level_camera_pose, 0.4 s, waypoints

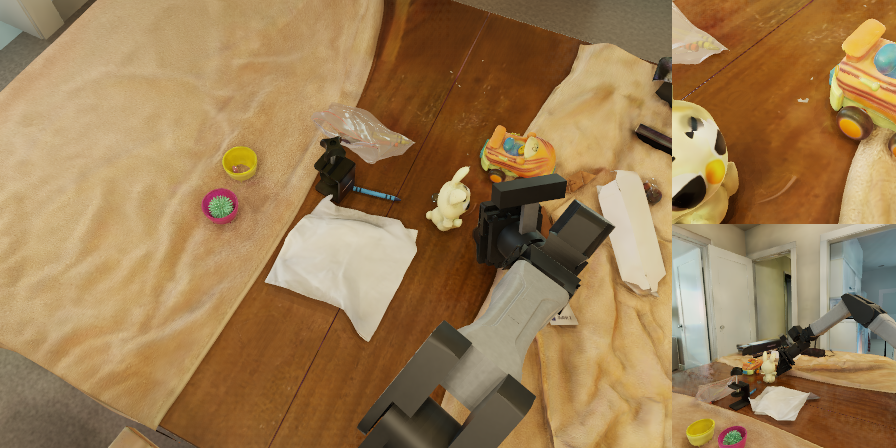R 244 731 372, -17 54 83, 98 2 19, 34. Camera 752, 0 88 47, 100 0 0
R561683343483554583598502519034

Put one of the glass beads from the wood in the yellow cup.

R562685347486554583599501516035
